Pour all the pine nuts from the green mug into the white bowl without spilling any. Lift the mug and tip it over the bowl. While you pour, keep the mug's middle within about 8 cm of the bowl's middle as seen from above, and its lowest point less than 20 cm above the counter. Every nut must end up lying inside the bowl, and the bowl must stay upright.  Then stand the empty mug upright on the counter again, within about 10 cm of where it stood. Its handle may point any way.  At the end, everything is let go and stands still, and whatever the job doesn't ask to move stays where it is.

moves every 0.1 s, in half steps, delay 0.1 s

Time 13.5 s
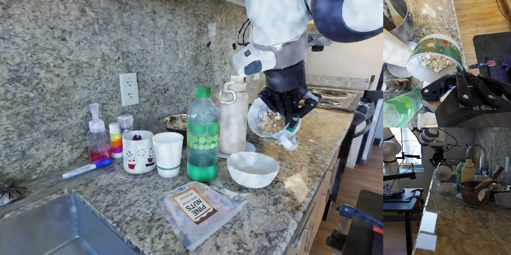C519 R557544376541583538566502425006e610422293

R492542494532500462494
R490546496532500460494
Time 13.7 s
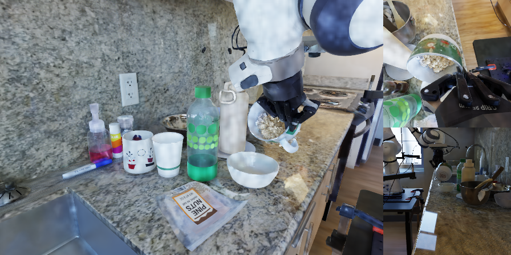C519 R557547376548575545567503426006e605422297

R490544500532502458494
R492542500530504460494
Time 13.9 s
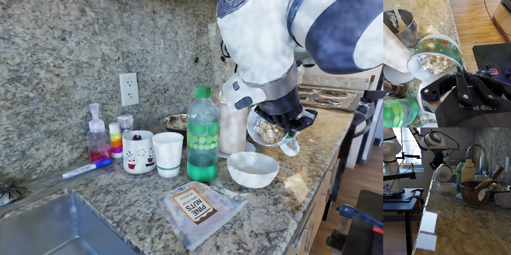C519 R557549376555565552568502427006e598422303

R490532500528504464494
R490526496524504468494
